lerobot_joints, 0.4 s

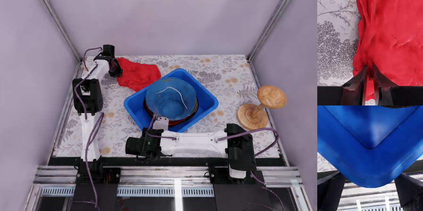R joints 81 107 86 -69 33 89, 113 30 111, 56 -9 -83, -16 -99 0, 80. L joints -1 143 122 -35 1 -27, 590 275 36, 55 -1 -83, 34 -91 24, 9. Camera -123 12 859, 51 2 -86, 0 -100 -2
{"right_j1.pos": 81.4, "right_j2.pos": 107.2, "right_j3.pos": 85.6, "right_j4.pos": -68.6, "right_j5.pos": 33.1, "right_j6.pos": 89.5, "right_grip.pos": 87, "left_j1.pos": -1.1, "left_j2.pos": 142.9, "left_j3.pos": 121.6, "left_j4.pos": -35.2, "left_j5.pos": 1.0, "left_j6.pos": -26.7, "left_grip.pos": 10}

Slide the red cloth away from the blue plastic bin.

{"right_j1.pos": 81.4, "right_j2.pos": 107.2, "right_j3.pos": 85.6, "right_j4.pos": -68.6, "right_j5.pos": 33.1, "right_j6.pos": 89.5, "right_grip.pos": 87, "left_j1.pos": -1.2, "left_j2.pos": 142.1, "left_j3.pos": 121.5, "left_j4.pos": -34.6, "left_j5.pos": 0.9, "left_j6.pos": -26.8, "left_grip.pos": 0}
